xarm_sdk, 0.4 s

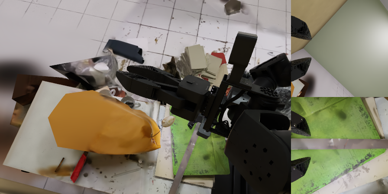R 284 -173 64, 7 22 -97, 96 -27 1, 49. L 560 -93 681, 96 -26 -12, -28 -70 -66, 40. Camera 481 103 1050, 7 -38 -92, -98 -19 0
right.set_servo_cartesian([283.6, -173.2, 64.3, 179.5, -13.3, 74.7])
right.set_gripper_position(447)
left.set_servo_cartesian([559.5, -93.4, 680.5, -100.5, -48.2, -97.6])
left.set_gripper_position(372)

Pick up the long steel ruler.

right.set_servo_cartesian([279.2, -164.0, 36.6, 180.3, -13.1, 75.0])
right.set_gripper_position(0)
left.set_servo_cartesian([559.4, -93.6, 680.5, -100.4, -48.2, -97.6])
left.set_gripper_position(362)
